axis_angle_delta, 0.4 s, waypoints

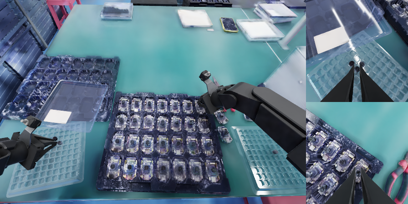R 644 -233 43, 43 28 -86, 55 -84 0, 12. L 492 302 28, 50 -31 -81, -53 -85 0, 12. Camera 330 -21 518, 55 -4 -83, -2 -100 3

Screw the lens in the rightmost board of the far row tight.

right position: -1.0 0.3 -1.1; rotation: -0.03 -0.02 -1.00 8.7; gripper: 0.5
left position: 0.0 0.0 0.0; rotation: 0.63 0.20 0.75 0.1; gripper: 0.6
